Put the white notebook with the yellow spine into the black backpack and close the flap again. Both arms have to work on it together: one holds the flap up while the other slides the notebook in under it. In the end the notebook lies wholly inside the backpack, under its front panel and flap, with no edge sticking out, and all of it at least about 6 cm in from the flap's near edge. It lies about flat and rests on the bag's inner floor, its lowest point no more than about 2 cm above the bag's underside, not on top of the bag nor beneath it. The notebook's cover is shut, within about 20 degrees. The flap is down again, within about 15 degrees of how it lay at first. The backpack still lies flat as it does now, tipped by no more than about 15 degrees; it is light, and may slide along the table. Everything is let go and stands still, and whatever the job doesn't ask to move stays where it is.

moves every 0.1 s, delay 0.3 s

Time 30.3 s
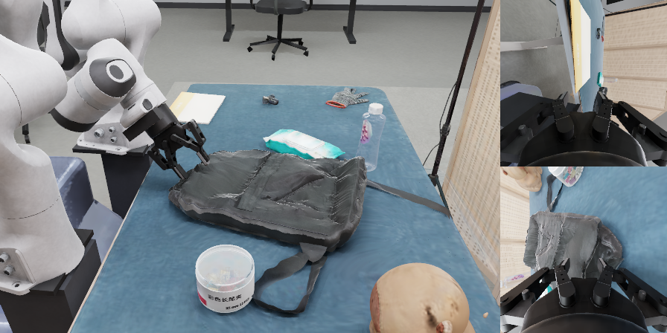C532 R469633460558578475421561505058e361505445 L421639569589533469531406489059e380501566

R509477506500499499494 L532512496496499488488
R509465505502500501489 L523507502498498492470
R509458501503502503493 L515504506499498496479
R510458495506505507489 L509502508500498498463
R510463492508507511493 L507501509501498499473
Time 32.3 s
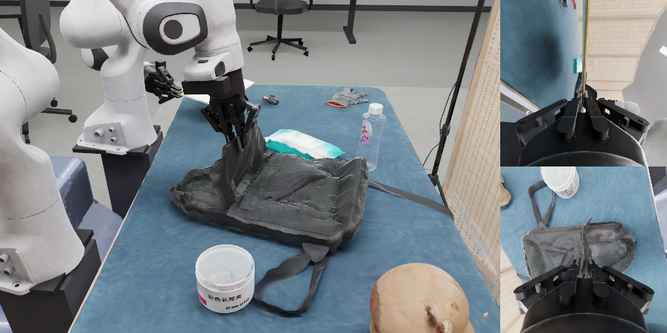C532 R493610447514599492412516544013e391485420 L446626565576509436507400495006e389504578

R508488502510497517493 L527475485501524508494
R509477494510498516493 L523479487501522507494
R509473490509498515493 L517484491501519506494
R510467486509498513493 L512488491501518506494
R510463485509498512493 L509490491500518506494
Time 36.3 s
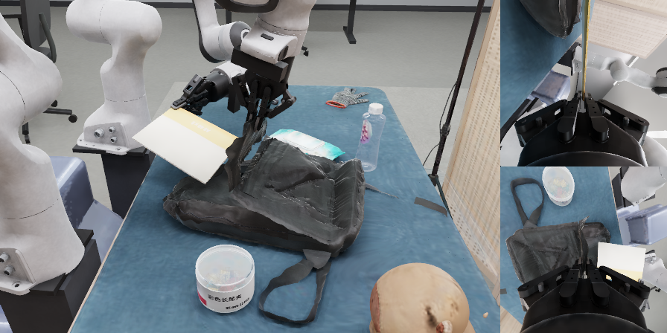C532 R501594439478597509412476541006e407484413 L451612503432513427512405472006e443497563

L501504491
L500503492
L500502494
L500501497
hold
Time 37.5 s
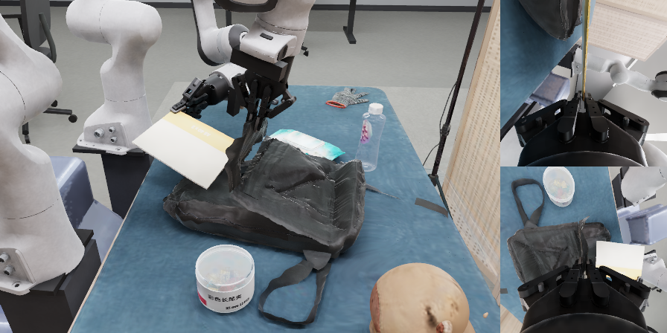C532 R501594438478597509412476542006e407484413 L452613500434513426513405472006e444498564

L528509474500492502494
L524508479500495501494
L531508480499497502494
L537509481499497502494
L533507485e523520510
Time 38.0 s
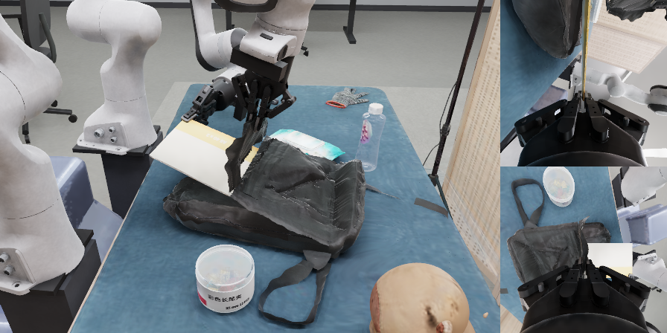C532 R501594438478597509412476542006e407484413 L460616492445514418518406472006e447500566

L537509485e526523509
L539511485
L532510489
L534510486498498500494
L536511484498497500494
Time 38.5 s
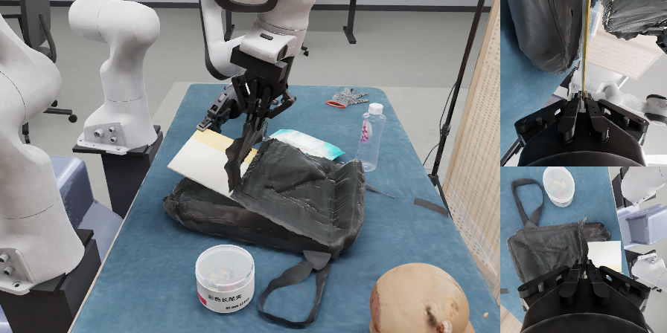C532 R501594438478597509412476542006e407484413 L470619485447514416520406472006e453506569

L538512483497496498494
L540512482497496498494
L540511482497497498494
L541510483497498498494
L539509485498498498494e523522495
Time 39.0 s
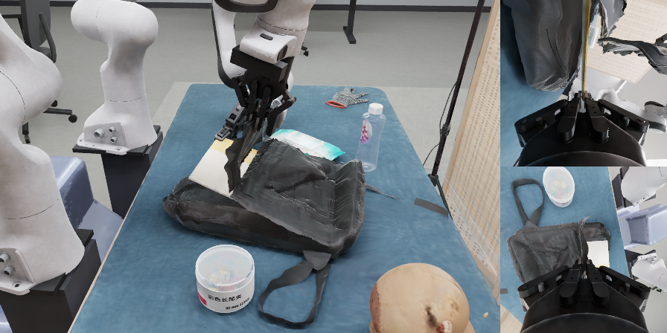C532 R501594438478597509412476542006e407484413 L482622479450514415519406473006e461513570

L537508487498498499494e522520494
L527506491500498496514
L518505494502497493500
R500500502 L513503497508495488506
R499500503 L509501499512493483500
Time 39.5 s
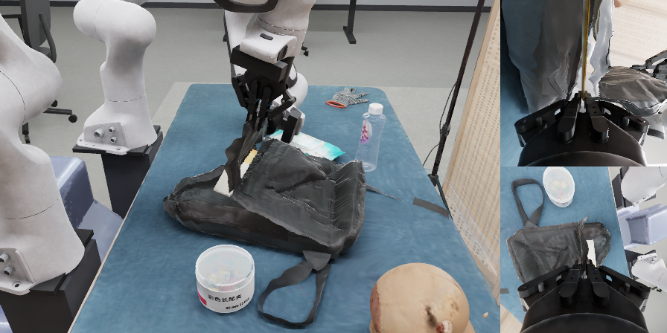C532 R501594438478597509412476542006e407484413 L494625472453514413518405475006e467519570

R499500504 L504499501516493480504
R499500506 L499498503519493478506
R498500506 L495499505520492478508
R498500506 L493502509521491477500
R499500505 L491506512520490478507
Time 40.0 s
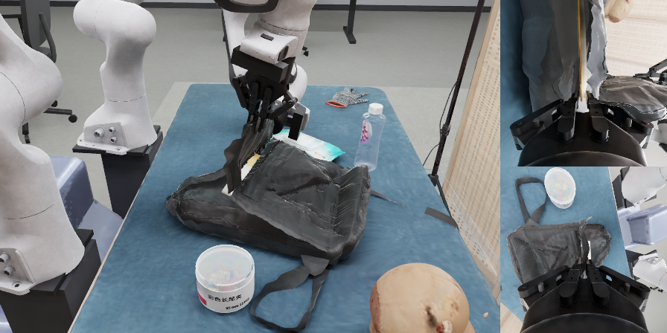C532 R502594437479597509412477542006e406484413 L500627469463527411508406468018e465514567

R499500504 L491508514520489480500
R499500504 L492509519517491482500e462462457
R499500503 L493508525515492483500
L494507531514494483500
L495506534513494484500
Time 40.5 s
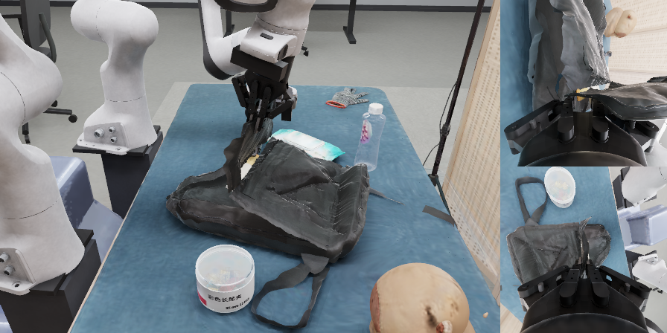C532 R501594438479597508412477541006e406484413 L500628468487551415494414449027e453499557

L486504527514494484495
L478503519516493483495
L468505509521495485488
L460509502525496487492e473489483
L462508490527498489488e481491472
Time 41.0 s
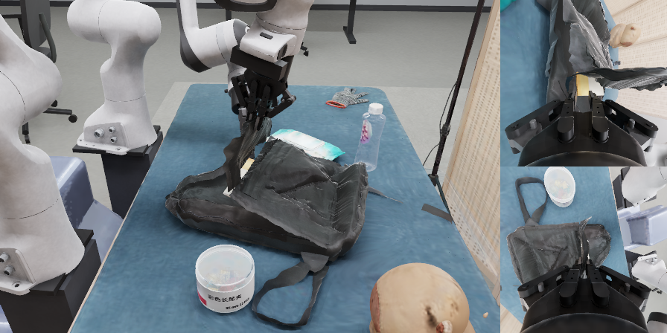C532 R501594439478597508412477541006e406484413 L498628473507562422487423438024e443491546

L465505479528500492494
L474504469524503493488
L485506464522504492493
L496516463515504488493
L502525464510504485500
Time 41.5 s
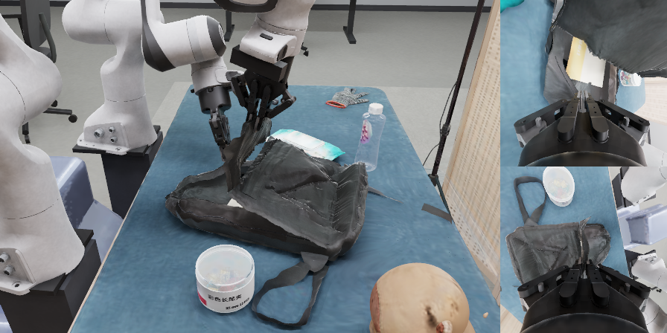C532 R501594439478597509412476542006e407484413 L484630470520580444485446417007e433486534

L509530475506504486500
L516531483503503487500
L522527490501503489499
L526522492500503491499
L530516492498503491499e483518450
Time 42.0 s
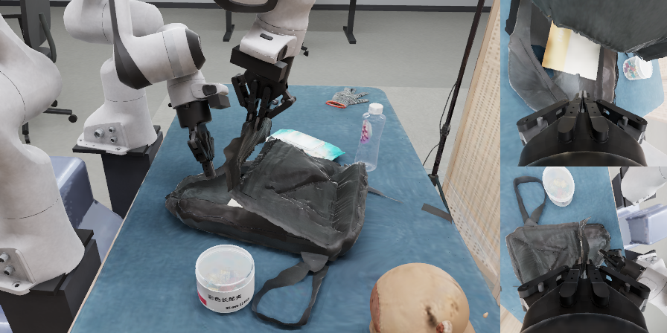C532 R501594439478597509412476542006e407484413 L477635457526584453480457412001e426486512

L533512490496502492499e485518455
L539508488497501494499
L543506486499502496499
L545505484500503497499
L545504485501503497499e497522462
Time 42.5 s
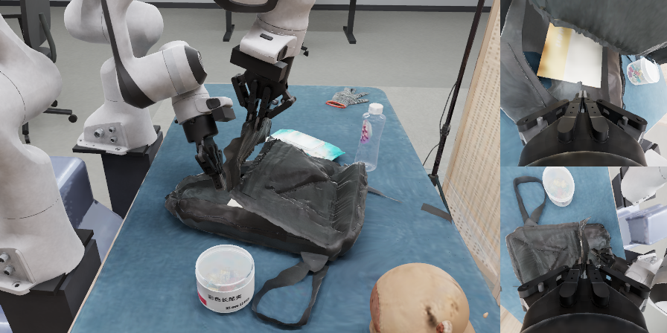C532 R501594438478597509412476541006e407484413 L483641454533580450476456413001e422490496

L537505488501502498499e498519467
L528506490501502498499
L519506493501503499499
L512506495501503499499
L496502502501503499499
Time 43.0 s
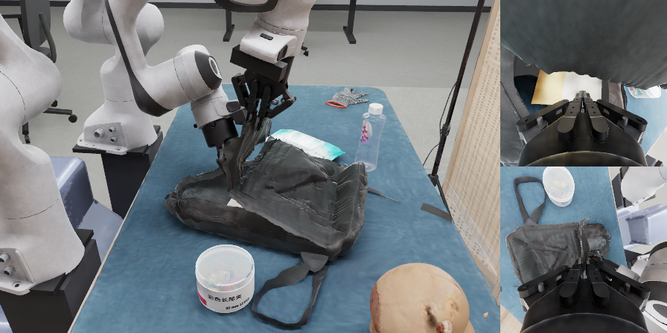C532 R501594438478597509412476541006e407484413 L495641450535579449475456414001e421495488

L481497508500503499499
L478496508500503499499
L471485518501503502499
L468474528503502505499
L469458539505500510499
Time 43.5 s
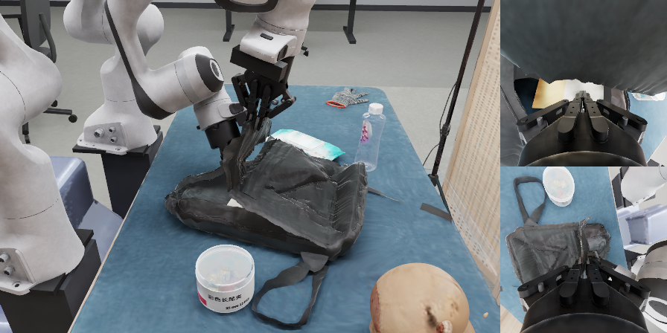C532 R501594438478597509412476541006e407484413 L496642451535580451476457413001e421495487

L469446544505499516499
L476455529500502514499
L482467508493504510499
L486481494491506506499
L492491495494505502499
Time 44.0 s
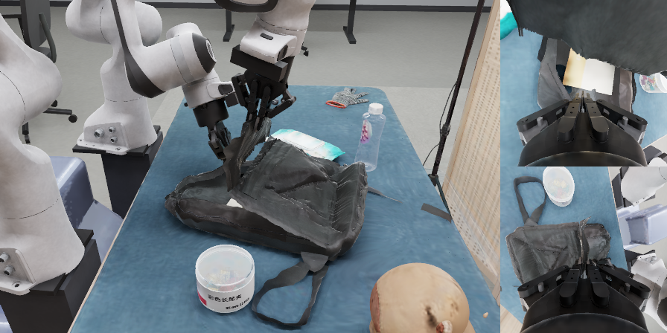C532 R501593438478597509412476541006e407484413 L488633466531588465484469406001e424488506

L497497498497505500499
L501500501499504499499e506501508
L503500502500503498499
L503500501
L501500498
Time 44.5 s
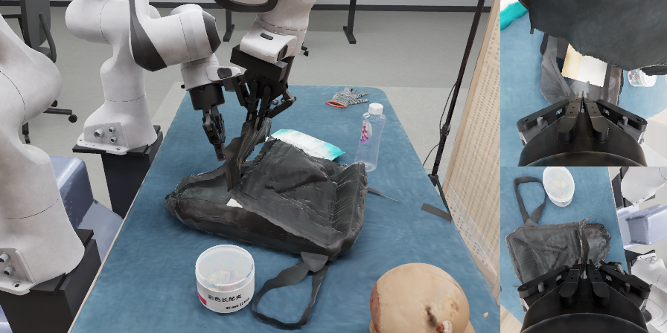C532 R501593438478597509412476541006e407484413 L483627466523588459486461409001e433485528

L501500498
L501500498
L501500498
L501500498
L501500498
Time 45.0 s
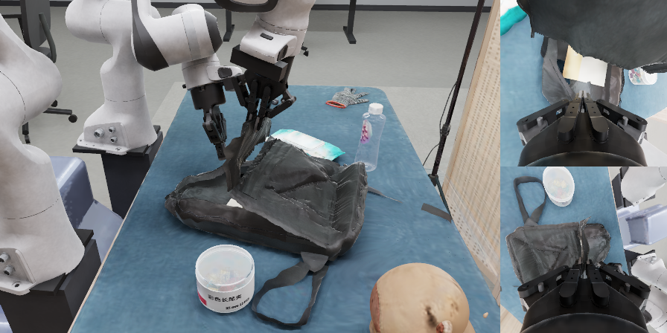C532 R501593438478597509412476541006e407484413 L484627467523588458482462409001e433486529

hold
hold
hold
L506491510499500501516
L511483522497501501516
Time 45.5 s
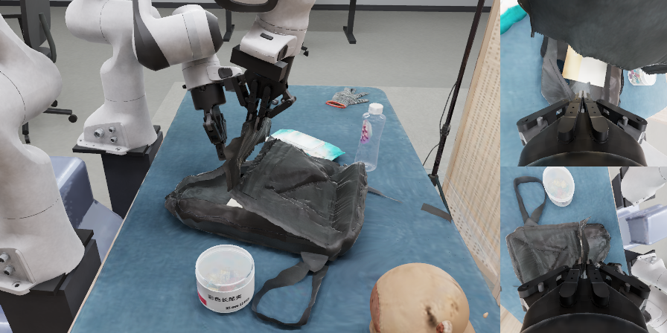C532 R501593438478597509412476541006e407484413 L484627467524588458483461410001e434486530

L515476532496501501513
R497509501499500498493 L519470538493501502521
R493518503498500495493 L519466539490502502517
R489526504497500493493 L517465537489502503514
R485533506496500489493 L516464535487502503528
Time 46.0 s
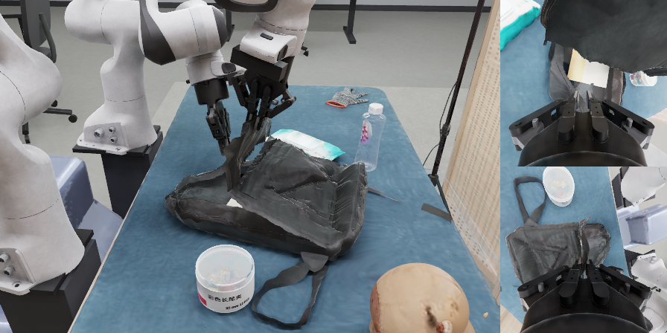C532 R501593438478597509412476541006e406484413 L486625472523588459483462409019e435487538

R482534507494500486493 L516463534487502502523
R480532506494501485493 L517464533486501502520
R479525505493502483514 L519464534486500502537
R480519503492503482507 L521464536485499502528e480556563
R481515501492504482507 L522465536486498502527e476532538
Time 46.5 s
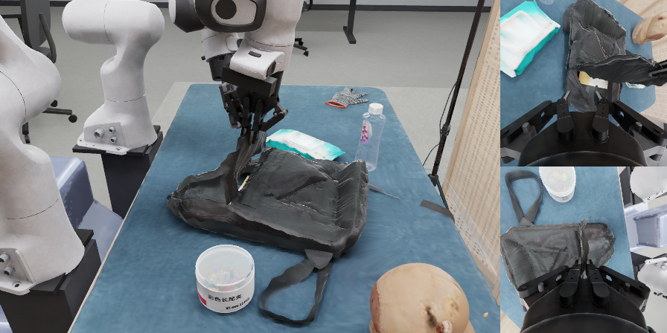C532 R498603441484599507410483539006e405484414 L492615486519585452484454413052e438501572

R479511501491504478506 L517473528489498501519
R477509499490504475506 L514482521495498500509
R472507499488502472516 L507491512
R468506499487501471508 L501496505
R467508498486499471517 L499498504
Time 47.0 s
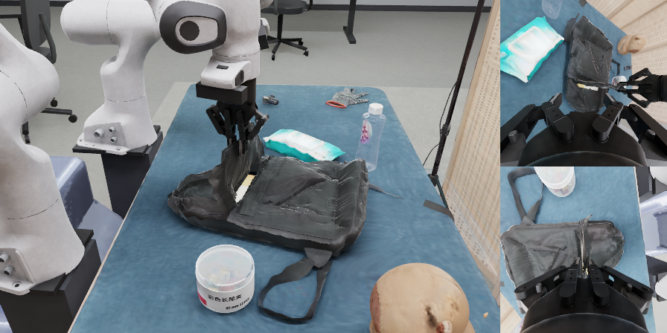C532 R492611445502600499408502539018e395484418 L498605497518577438487440421085e433516592

R469511497485497472510 L500498505
R473518496485495475518 L500498505
R478524495485494477510 L501498504
R488528493485494482519 L501499503
R495531492486493486510 L500499502
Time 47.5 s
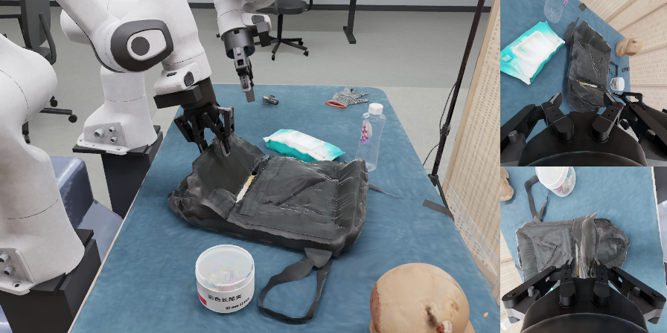C532 R480617451530594486411533532041e377489425 L499604498518576437487439422085e432517592

R500528492490495491514
R500525494493497494506
R495510498498499498510 L499501502
R489497503501500500505
R490478503506503504508
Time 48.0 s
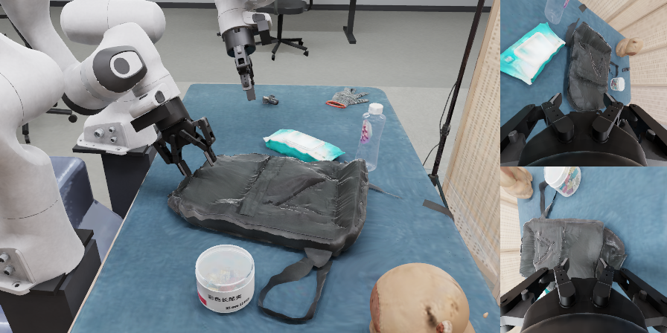C532 R472629453546585475415550513062e368497437 L499603499518576438487439422085e432517592

R488465500509506509505
R490471497508505509505
R495471493509505512505
R500473489509505512505
R504471488509506512500
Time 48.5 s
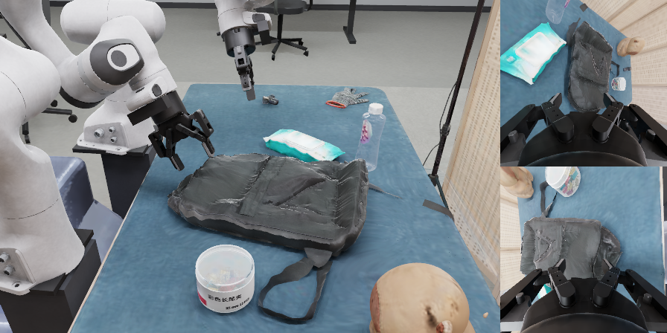C532 R470624455544587476413548514075e366495431 L499603499517577439487440421085e432516592

R505474491507505509500
R505476493506504507505
R504479495506503506505
R504481495506503506500
R503484495505503505500e491504495
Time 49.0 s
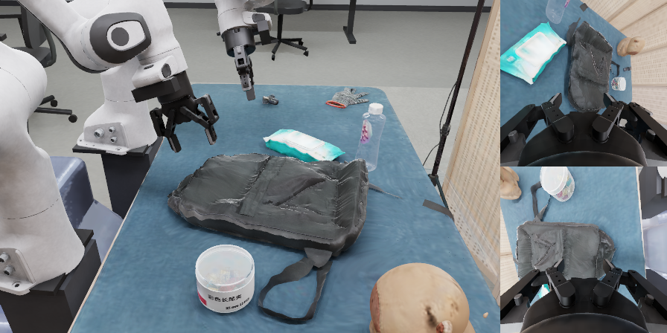C532 R470614453530594482408533523081e366491418 L499603499517577439487440421085e432516592

R502486495504503504500e491504497
R502488496504503504500
R503488494504503503500
R504488494504503503500
R504490494504503503500
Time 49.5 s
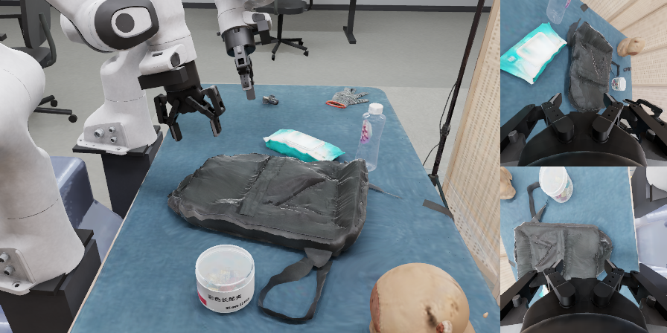C532 R472608452522597486407525526085e366491415 L499603499517577439488440421085e432516592

R502492495503503502500
R501495496502502501500
R500496496
R500497496
R500497496
